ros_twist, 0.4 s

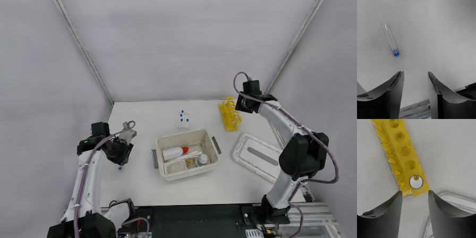R 493 -287 188, 69 -24 -68, -33 -95 0, 33. L 227 337 150, 41 -18 -89, -47 -88 -4, 31. Camera -76 73 802, 63 0 -77, -2 -100 -2

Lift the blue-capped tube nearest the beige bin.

right_twist: {linear: {x: 0.000, y: 0.000, z: 0.000}, angular: {x: 0.00, y: 0.00, z: 0.00}}
right_gripper: {position: 0.034}
left_twist: {linear: {x: 0.045, y: 0.075, z: -0.080}, angular: {x: -0.03, y: 0.00, z: 0.27}}
left_gripper: {position: 0.030}
